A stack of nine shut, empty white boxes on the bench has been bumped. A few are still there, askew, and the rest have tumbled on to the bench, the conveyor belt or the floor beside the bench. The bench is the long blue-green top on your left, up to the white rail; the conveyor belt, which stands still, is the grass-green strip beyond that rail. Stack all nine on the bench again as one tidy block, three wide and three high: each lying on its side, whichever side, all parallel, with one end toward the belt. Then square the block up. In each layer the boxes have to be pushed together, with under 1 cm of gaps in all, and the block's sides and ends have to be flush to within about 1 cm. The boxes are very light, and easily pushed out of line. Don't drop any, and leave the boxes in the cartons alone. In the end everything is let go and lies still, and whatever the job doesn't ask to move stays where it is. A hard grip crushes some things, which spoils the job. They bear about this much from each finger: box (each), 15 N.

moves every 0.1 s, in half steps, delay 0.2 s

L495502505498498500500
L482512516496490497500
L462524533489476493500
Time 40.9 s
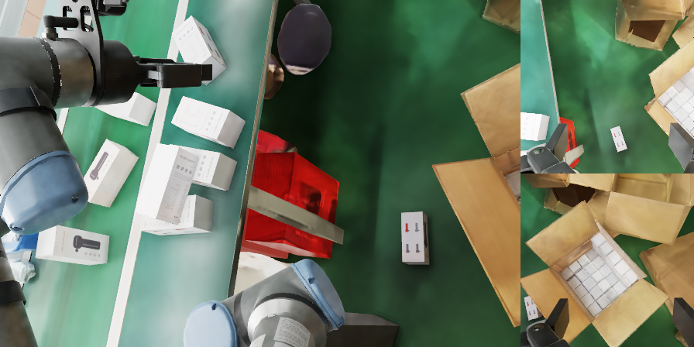C555 R548612273518589543593499463088 L405611334517588545593500463087

L439538550485464490500
L421554562478454488500
L406566572476444489500
L394580575472436487500
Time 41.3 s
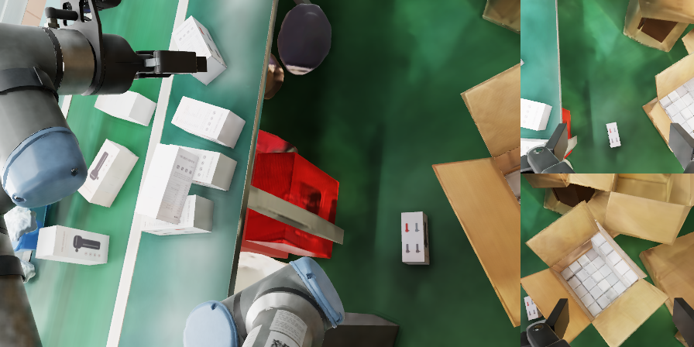C555 R548612273518589543593499463088 L397617340515590540598494479087

L384592572472432487500
L377604569472428487500
L374612561473426491500
L375618553473426493500
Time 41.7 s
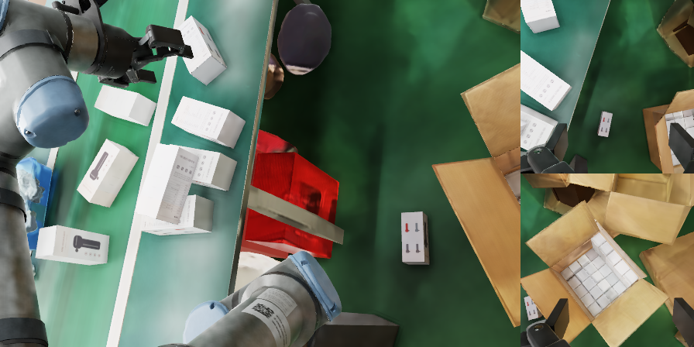C555 R548612273518589543593499463088 L380630352509595530598486515087

L380620543473430495500
L387618532475434495500
L398612522478438499500
L413602514482446500500
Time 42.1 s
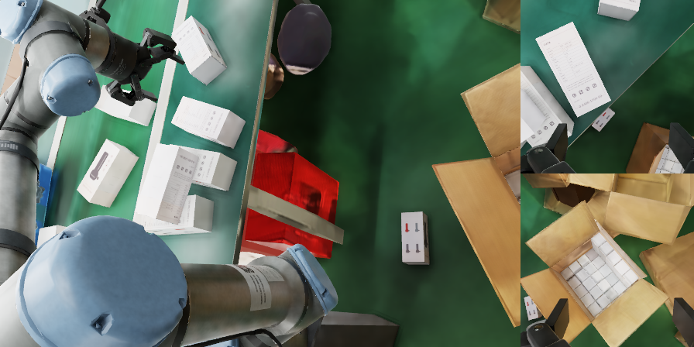C555 R548612273518589543593499463088 L355654363503599513576489564087

L430586508484456502500
L446566504488468499500
L466538502494480501500
L484516502498490500500
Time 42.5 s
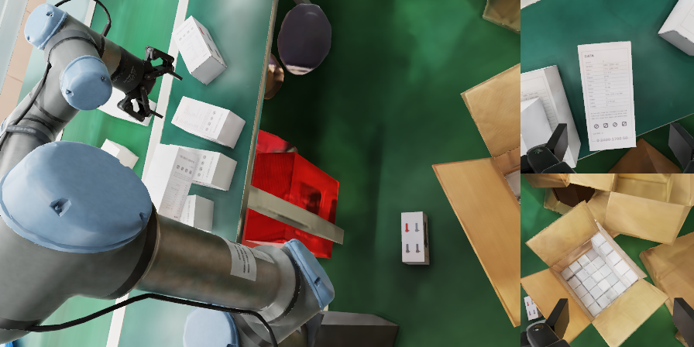C555 R548612273518589543593499463088 L340672365500600502551498586087

L496502500
hold
hold
hold
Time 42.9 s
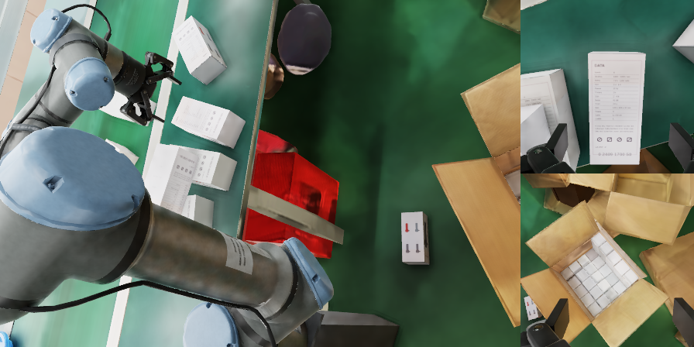C555 R548612273518589543593499463088 L337676365500600500545500589087

L506532499
L520590496500502500500
L529612490
L521572491
L510520497
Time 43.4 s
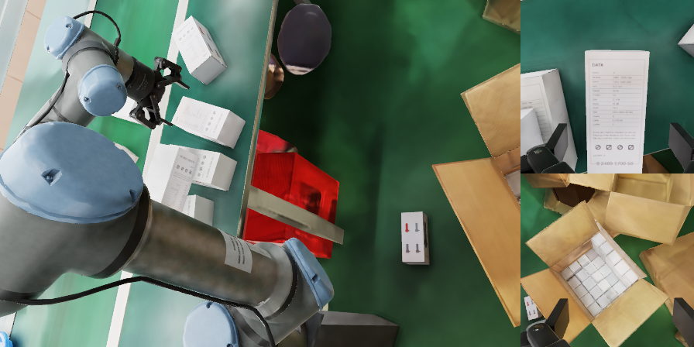C555 R548612273518589543593499463088 L339685365500600500545500589087

hold
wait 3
L500522500
L500564500
L502580500
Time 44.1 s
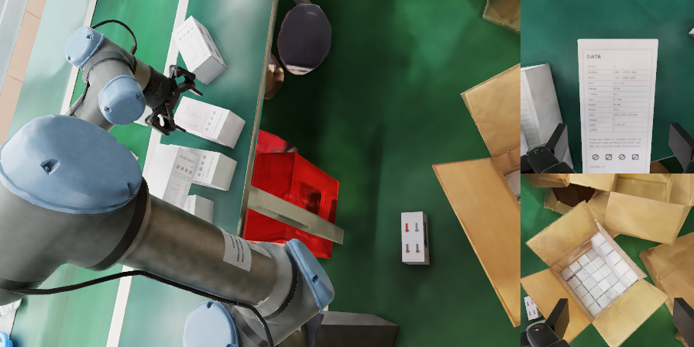C555 R548612273518589543593499463088 L340691364500600500546500589087

L502552498
L502516500
hold
hold
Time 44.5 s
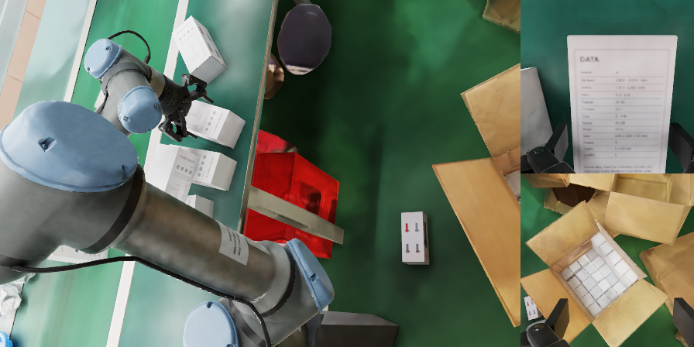C555 R548612273518589543593499463088 L341701364500600500546500589087

hold
L500500500500500500481
L500500500500500500481
L500500500500500500483
hold
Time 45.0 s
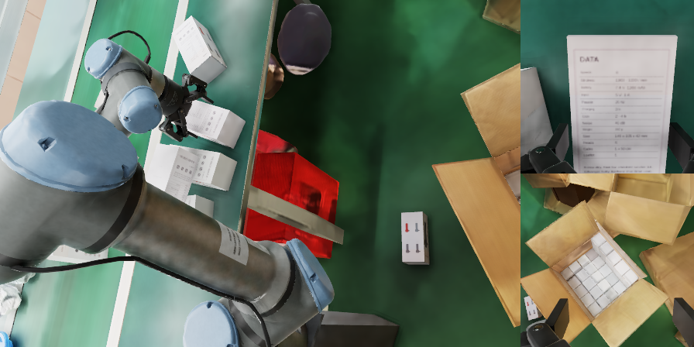C555 R548612273518589543593499463088 L341701364500600500546500589078

hold
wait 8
L500488500
L500476500
L500460502
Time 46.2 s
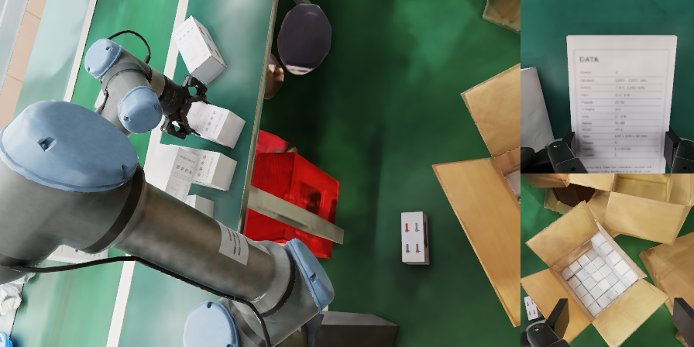C555 R548612273518589543593499463088 L341701364500600500546500589069

L498452502
L498466502
L498484502
hold
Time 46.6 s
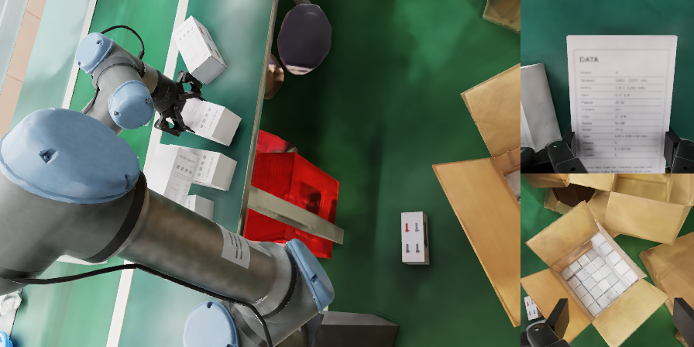C555 R548612273518589543593499463088 L341695364500600500546500589069

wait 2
L496498502500496500500
L493500505500482500500
L489504505500464500500
L487510506500454500500
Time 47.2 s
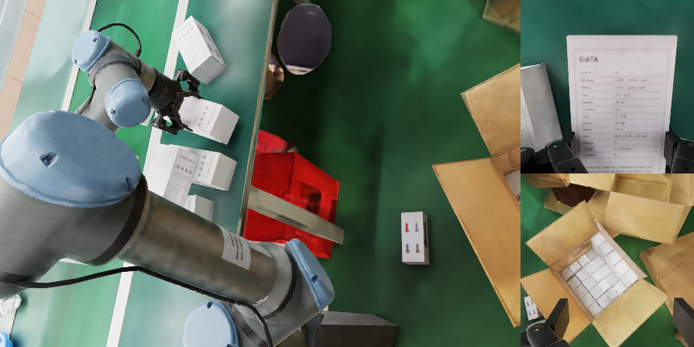C555 R548612273518589543593499463088 L341694364500600500544500590069

L485508506500456500500
L489506505500468500500
L494504501500484498500
hold
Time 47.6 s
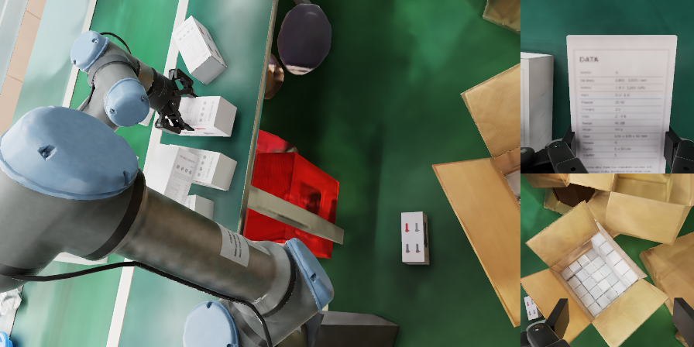C555 R548612273518589543593499463088 L338695365500600500520500598069

hold
hold
hold
L500512500
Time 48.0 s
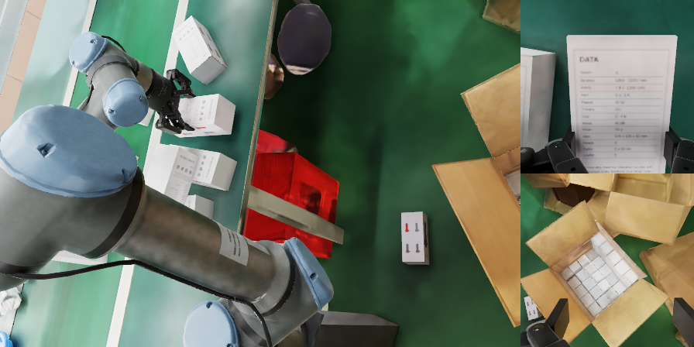C555 R548612273518589543593499463088 L338695366501600500515500599069

L500532500
L500540500
L502528498
L500510498
hold
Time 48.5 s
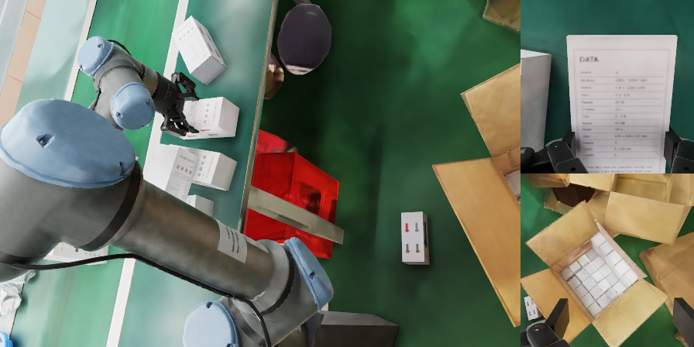C555 R548612273518589543593499463088 L338700366501600500515500599069

hold
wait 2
L502500500500500500519
L502500500500500500519
L500500500500500500517
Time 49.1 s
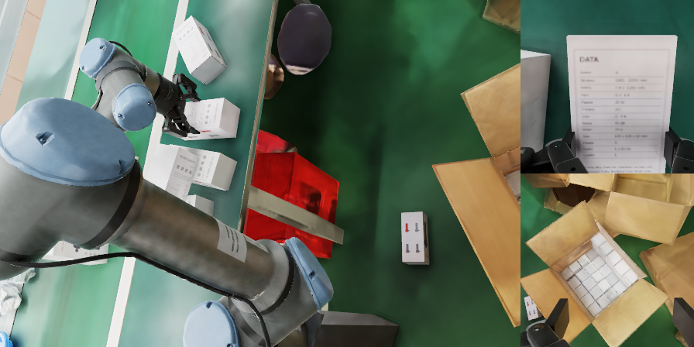C555 R548612273518589543593499463088 L338700366501600500515500599070

hold
hold
hold
hold
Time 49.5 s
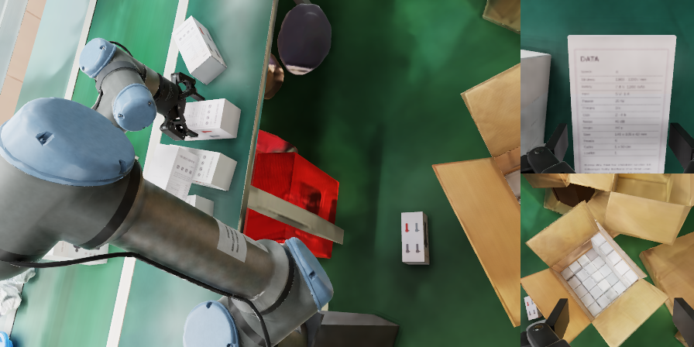C555 R548612273518589543593499463088 L338700365501600500515500599087

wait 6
L500474500
L500450500
L500420500500510502500
L500412502500520502500
L500438500500516500500
L500474500500506500500
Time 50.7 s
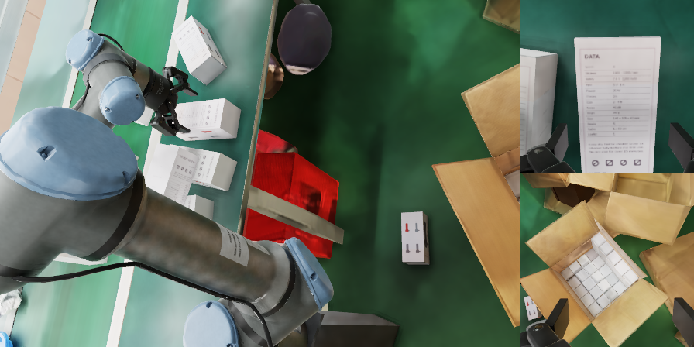C555 R548612273518589543593499463088 L338691366501600500519500598087

hold
hold
hold
hold
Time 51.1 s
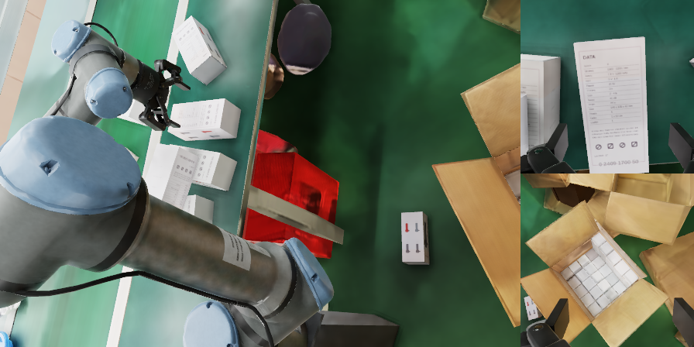C555 R548612273518589543593499463088 L338685366500600500523500597087

L499500508500504500500
L492498531500514500500
L482496567500530500500
L473496598500544500500
L470500622500556500500
L472506636500562500500
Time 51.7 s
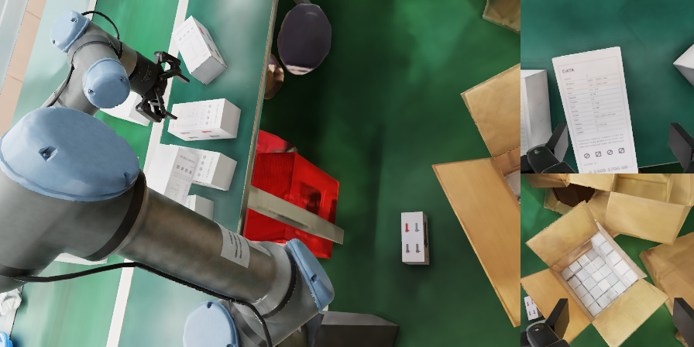C555 R548612273518589543593499463088 L336685373500600500535500594087

L479514642500566500500
L484522637498564500500
L491526628498562500500
L495528609500552500500
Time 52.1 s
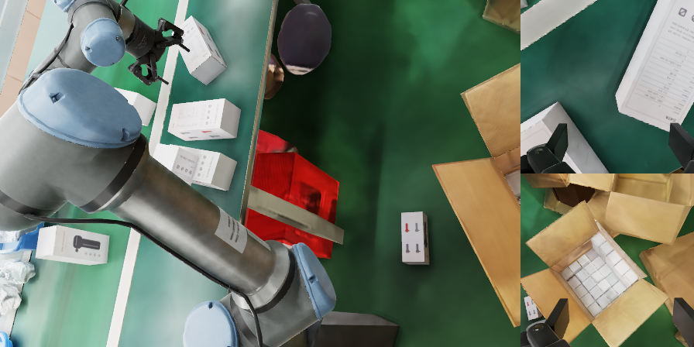C555 R548612273518589543593499463088 L331685395500600500564500577087

L500526583500542500500
L502518550500526500500
L503510522500512500500
L501504506
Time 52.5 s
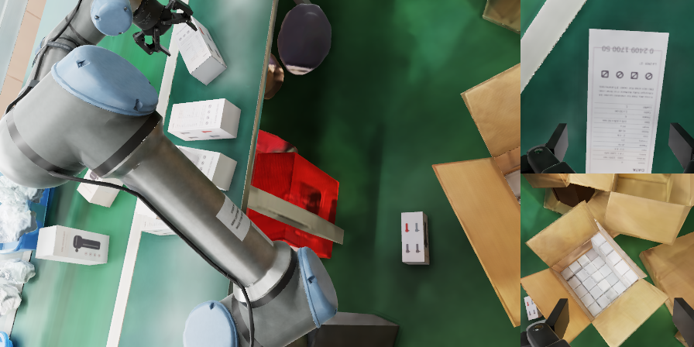C555 R548612273518589543593499463088 L330690417500600500588500548087

hold
hold
hold
L500524500
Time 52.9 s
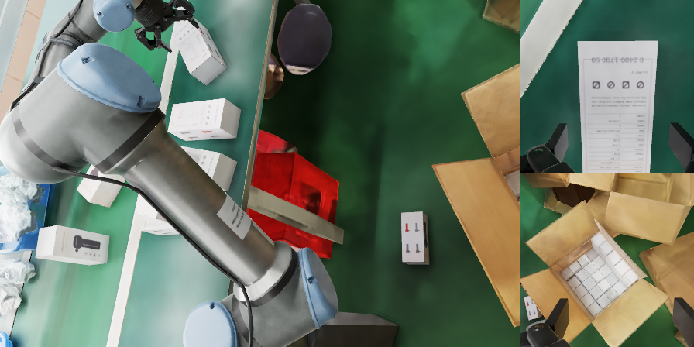C555 R548612273518589543593499463088 L330691419500600500589500545087

L502562498
L503578496
L502550496
L500516498
hold
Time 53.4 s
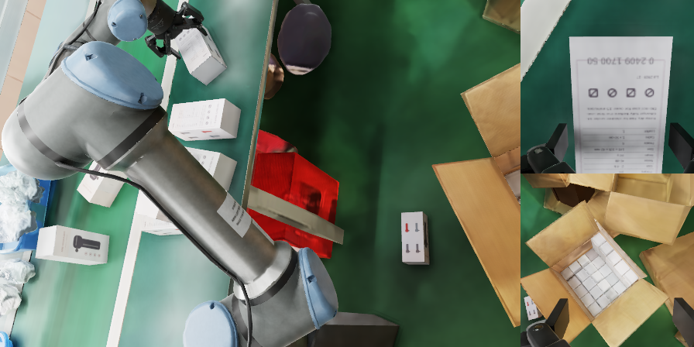C555 R548612273518589543593499463088 L330700418500600500589500545087

hold
hold
L500502500498500500481
L500502500498500500481
L500500500500500500483
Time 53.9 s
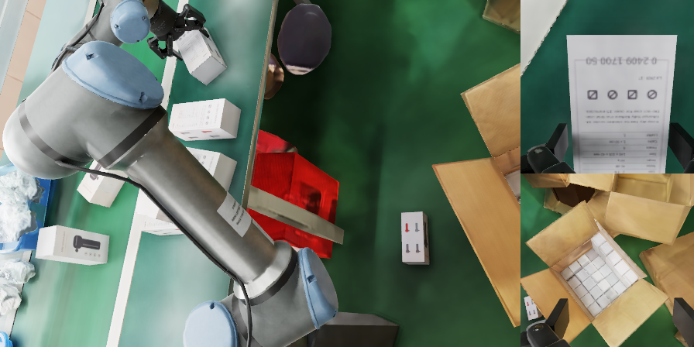C555 R548612273518589543593499463088 L330701418500600500589500545087

hold
hold
hold
hold
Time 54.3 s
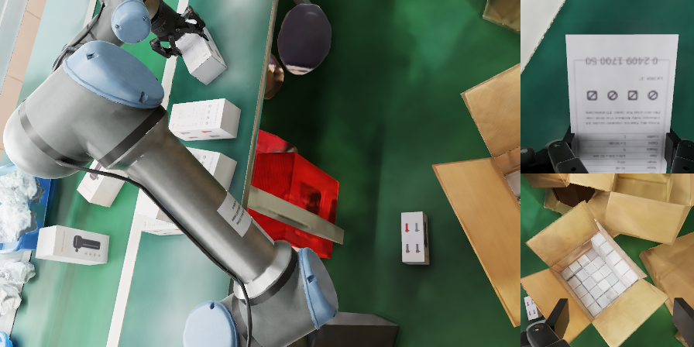C555 R548612273518589543593499463088 L331701418500600500589500545069

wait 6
L500474500
L500450500
L503422492498488500500
L508414483498476498500
L506442485500480500500
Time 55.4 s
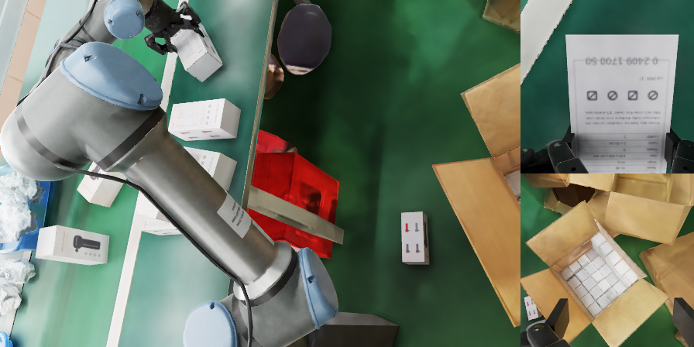C555 R548612273518589543593499463088 L330695418500600500589500546069

L503476494500492500500
hold
hold
L502506500
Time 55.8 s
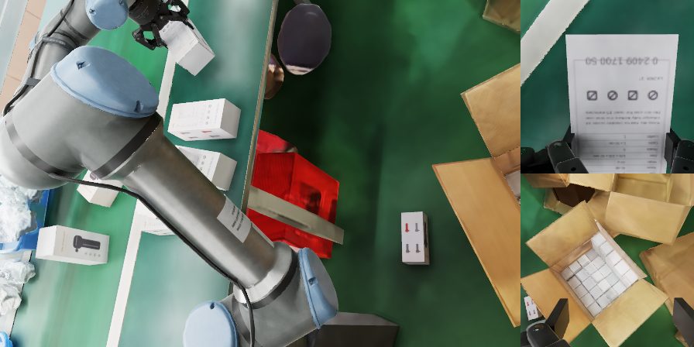C555 R548612273518589543593499463088 L331686416500600500584500554069

L502506500
L502504500
hold
hold
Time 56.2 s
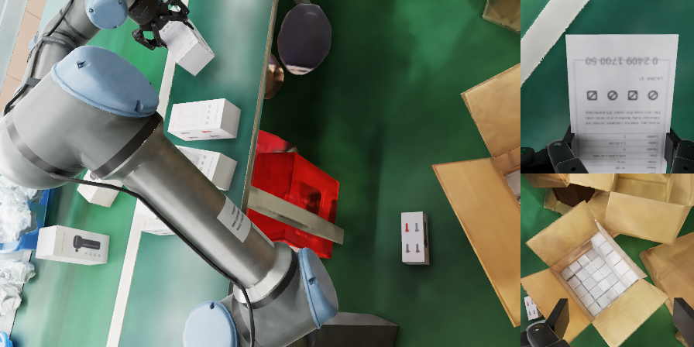C555 R548612273518589543593499463088 L331686416500600499584500554069

L502500496500496500500
L505496487500488500500
L511492475500474500500
L514484462502462500500
L518482451502452500500
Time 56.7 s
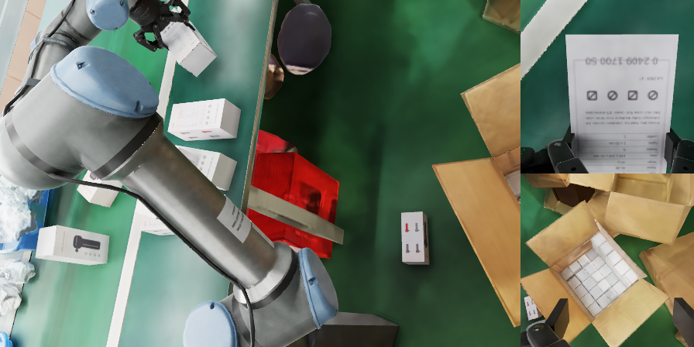C555 R548612273518589543593499463088 L332686415500600499583500556069

L519480443502446500500
L523480439500442500500
L523482437500442502500
L523484439500442502500
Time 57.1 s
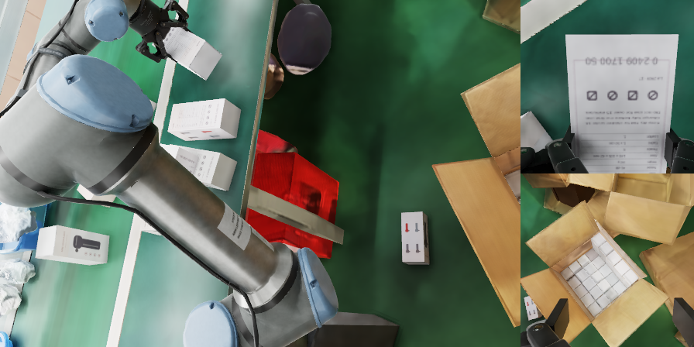C555 R548612273518589543593499463088 L335684407500600500564500577069

L521488443502446502500
L518490449502454500500
L515492460502466500500
L509494475500478500500
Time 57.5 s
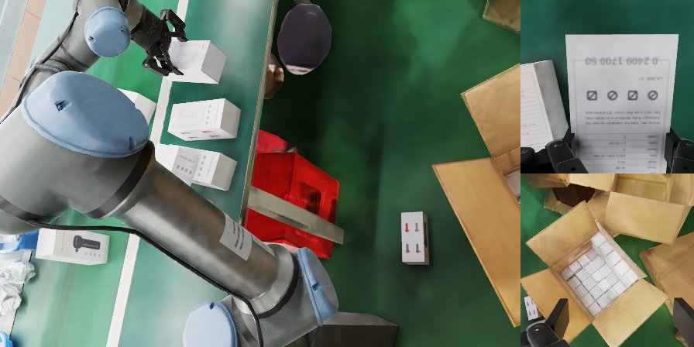C555 R548612273518589543593499463088 L340682394500600500528500596069

L505496489500490500500
L500496498
hold
hold
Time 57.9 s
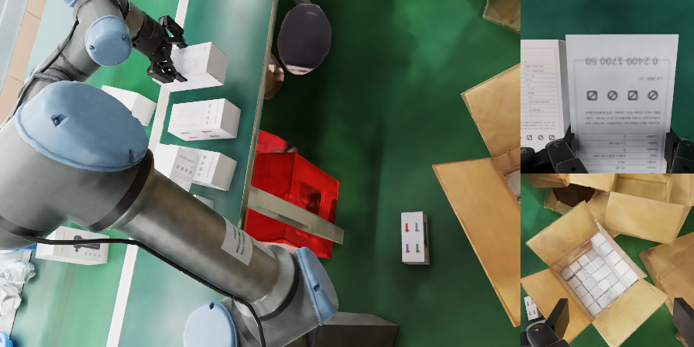C555 R548612273518589543593499463088 L342681390500600500515500599069

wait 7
L498544502
L498622502
L502656498
L503602496
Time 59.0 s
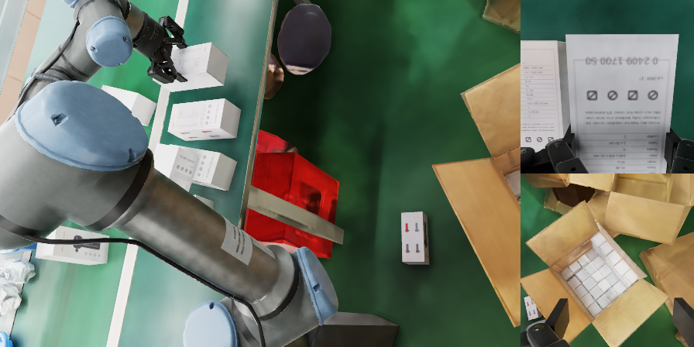C555 R548612273518589543593499463088 L341681391500600500515500599069

L502532498
L502504500
L502504500
hold
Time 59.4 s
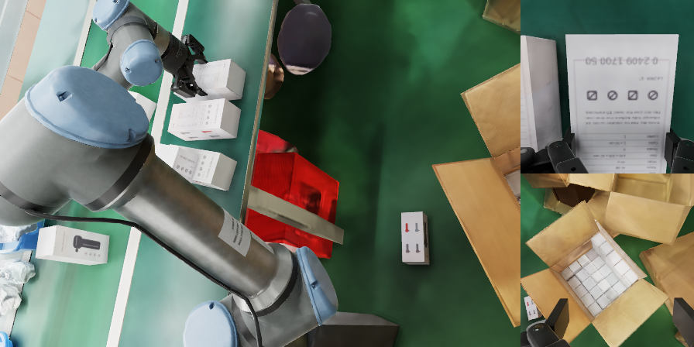C555 R548612273518589543593499463088 L341701390500600500515500599069

hold
hold
L500500500500500500519
L500500500500500500519
L500500500500500500517
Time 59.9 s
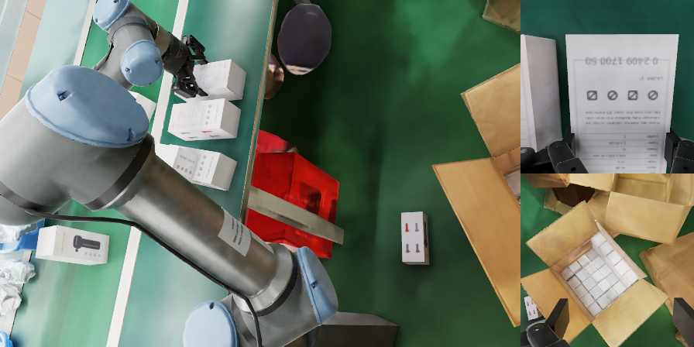C555 R548612273518589543593499463088 L341701390500600500515500599069

hold
hold
hold
hold
